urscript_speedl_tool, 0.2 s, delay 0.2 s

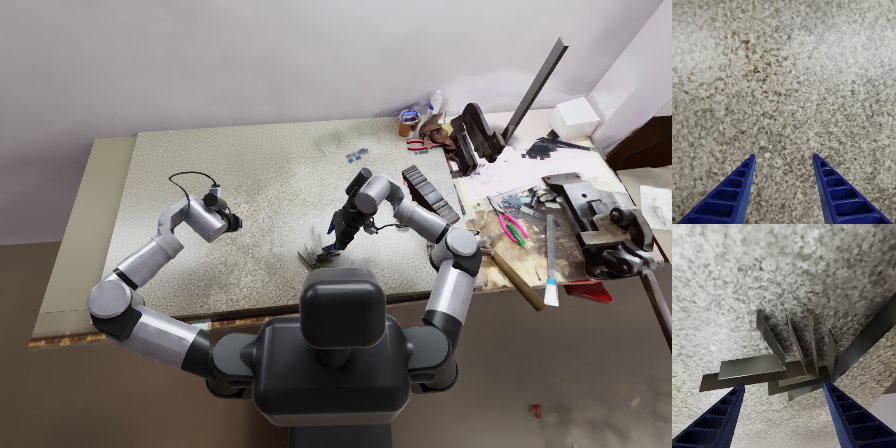R -27 1059 491, -40 91 -11, 8 -8 -99, 66. L -362 1017 525, -5 91 42, 99 0 12, 50. Camera 1120, -1 88 47, 100 1 0

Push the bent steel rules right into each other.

speedl(in_tool([-0.054, 0.060, 0.030, 0.34, 0.64, 0.97]), a=5) # right
rq_move(1) # right
speedl(in_tool([0.000, 0.000, 0.000, 0.00, 0.00, 0.00]), a=5) # left
rq_move(132) # left
